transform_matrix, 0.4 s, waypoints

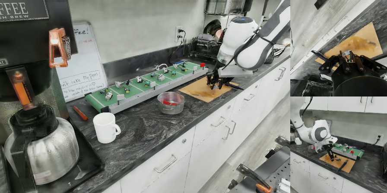R 529 -93 35, 24 -17 -96, 50 86 -2, 37. Camera 46 625 425, 75 -45 -49, -52 -86 -1
matrix: -0.829 0.503 0.243 0.529 0.476 0.864 -0.165 -0.093 -0.293 -0.022 -0.956 0.035; gripper: 0.037

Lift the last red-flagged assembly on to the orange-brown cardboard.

matrix: -0.828 0.491 0.269 0.541 0.466 0.871 -0.156 -0.089 -0.311 -0.003 -0.950 0.030; gripper: 0.000
